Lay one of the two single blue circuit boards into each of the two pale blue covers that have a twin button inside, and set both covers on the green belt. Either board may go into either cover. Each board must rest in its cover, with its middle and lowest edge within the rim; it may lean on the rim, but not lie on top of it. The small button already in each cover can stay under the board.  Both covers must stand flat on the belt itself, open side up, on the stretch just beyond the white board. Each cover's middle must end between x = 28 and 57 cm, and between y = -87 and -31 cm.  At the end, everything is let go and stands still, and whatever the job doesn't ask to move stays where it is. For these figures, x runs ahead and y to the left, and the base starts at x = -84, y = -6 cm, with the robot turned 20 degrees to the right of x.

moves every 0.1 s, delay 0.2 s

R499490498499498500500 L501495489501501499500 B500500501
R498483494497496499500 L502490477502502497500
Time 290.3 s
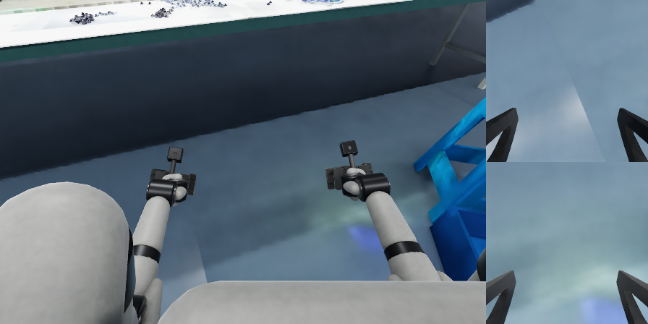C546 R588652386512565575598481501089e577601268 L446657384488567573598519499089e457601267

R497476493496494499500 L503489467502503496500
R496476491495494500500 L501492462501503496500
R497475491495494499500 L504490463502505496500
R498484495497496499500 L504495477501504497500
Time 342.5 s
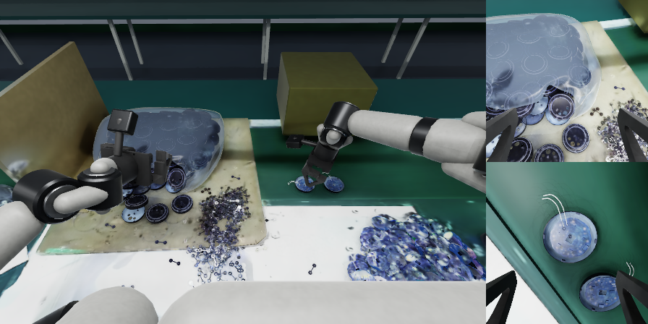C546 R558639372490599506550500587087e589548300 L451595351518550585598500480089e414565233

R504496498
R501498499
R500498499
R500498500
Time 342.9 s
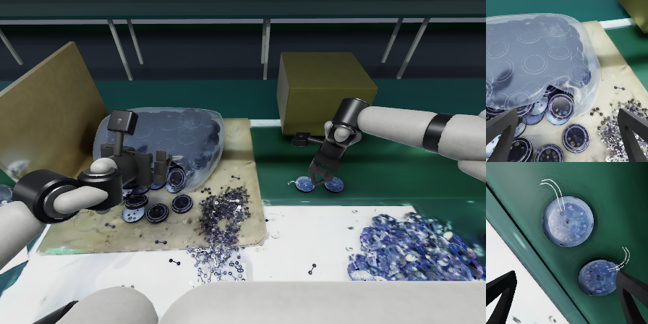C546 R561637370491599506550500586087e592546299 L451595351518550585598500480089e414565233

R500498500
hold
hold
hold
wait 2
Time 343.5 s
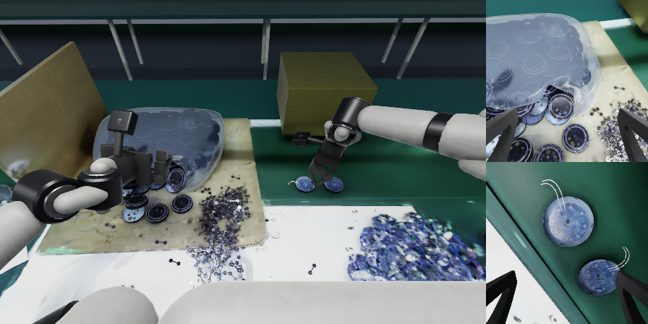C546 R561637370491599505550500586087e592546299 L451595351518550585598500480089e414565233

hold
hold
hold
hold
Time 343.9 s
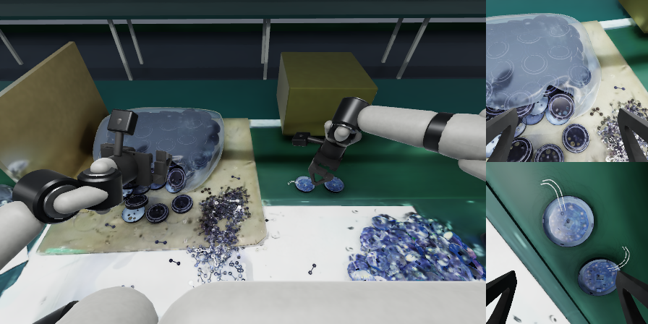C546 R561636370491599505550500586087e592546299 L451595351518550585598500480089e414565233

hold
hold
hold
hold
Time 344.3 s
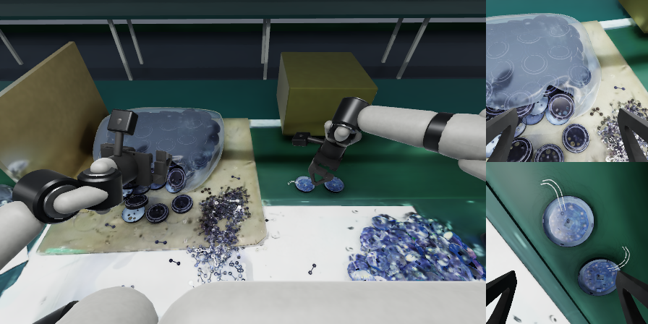C546 R561637370491599505550500586087e592546299 L451595351518550585598500480089e414565233

hold
hold
hold
hold
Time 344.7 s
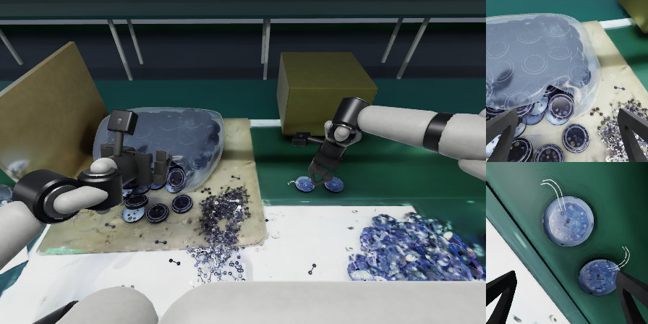C546 R561637370491599505550500586087e592546299 L451595351518550585598500480089e414565233

done
